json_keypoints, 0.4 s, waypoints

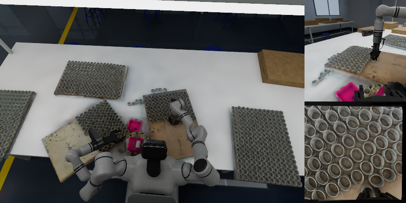R 398 -132 55, 0 0 -100, -31 -95 0, 18. L 236 236 210, 57 -68 -46, -76 -64 0, 51. Camera -111 2 1315, 49 3 -87, 6 -100 0
{"right": {"points": [397.5, -131.7, 174.6, 404.0, -113.7, 54.5, 392.1, -150.3, 54.6]}, "left": {"points": [167.3, 318.0, 265.3, 209.0, 213.6, 210.4, 263.2, 259.2, 210.4]}}

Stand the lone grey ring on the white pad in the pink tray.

{"right": {"points": [397.5, -131.8, 173.1, 401.0, -122.6, 53.1, 394.8, -141.6, 53.1]}, "left": {"points": [167.2, 318.1, 265.2, 209.2, 213.9, 210.4, 262.8, 259.0, 210.4]}}
